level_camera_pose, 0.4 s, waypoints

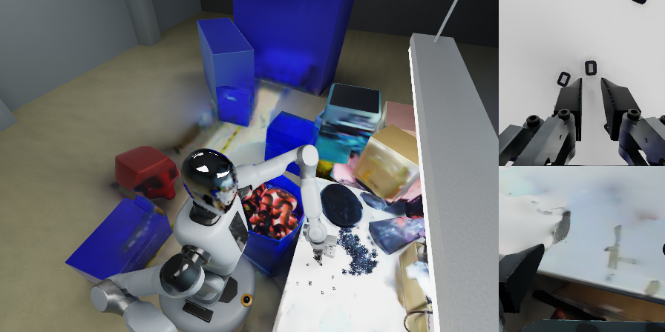R 20 1168 71, 82 57 -11, -14 1 -99, 98. L 377 1310 546, 24 97 -8, -31 0 -95, 19. Camera 1347, 0 72 69, 100 0 0
R505792268582557489486501401098 L594827386524597492469500405019

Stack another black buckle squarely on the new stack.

L595828391520597485442499419020
